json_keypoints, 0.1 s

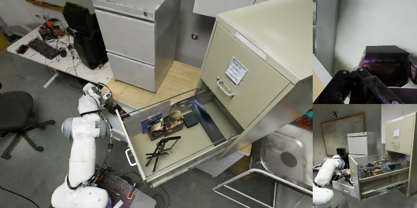R 571 235 -58, 5 -76 -65, -20 63 -75, 53. Camera 97 -348 1117, 50 28 -82, 49 -87 0
{"arm": {"points": [564.8, 326.2, 20.1, 578.3, 212.3, -30.8, 563.4, 258.5, -85.5]}}

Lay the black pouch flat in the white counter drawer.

{"arm": {"points": [572.8, 331.5, 4.8, 583.8, 229.1, -59.0, 578.2, 250.0, -84.6]}}
